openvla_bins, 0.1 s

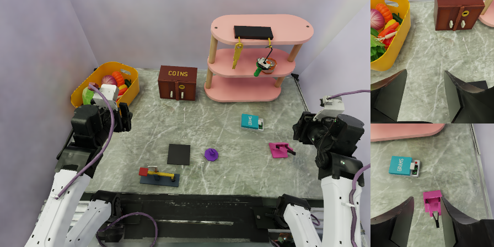R 401 11 723, 8 -52 85, 100 7 -5, 40. L -217 -37 721, 17 -62 77, 98 14 -11, 55. Camera 846, 1 -55 -83

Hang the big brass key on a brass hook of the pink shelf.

128 128 128 128 128 128 118 128 128 127 128 128 128 164
